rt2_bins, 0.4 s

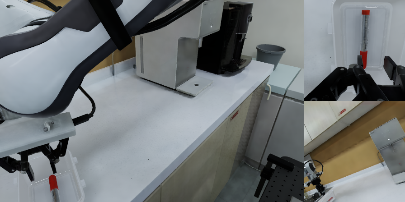R 527 380 101, 3 -1 -100, 35 94 0, 40. Camera 139 464 467, 57 -64 -51, -75 -66 0

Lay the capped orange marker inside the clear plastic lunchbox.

0 128 128 167 128 129 128 0
